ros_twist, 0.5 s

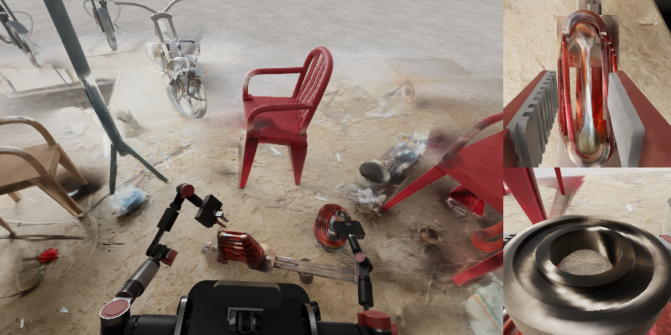R 632 -524 307, 97 0 -26, 0 -100 1, 63. L 504 141 395, -16 -65 -75, -97 25 -1, 25. Camera -93 -9 1487, 67 2 -74, 3 -100 1

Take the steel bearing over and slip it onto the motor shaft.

right_twist: {linear: {x: 0.000, y: -0.002, z: -0.064}, angular: {x: 0.00, y: 0.00, z: -0.01}}
right_gripper: {position: 0.022}
left_twist: {linear: {x: 0.000, y: 0.000, z: 0.000}, angular: {x: 0.00, y: 0.00, z: 0.00}}
left_gripper: {position: 0.024}
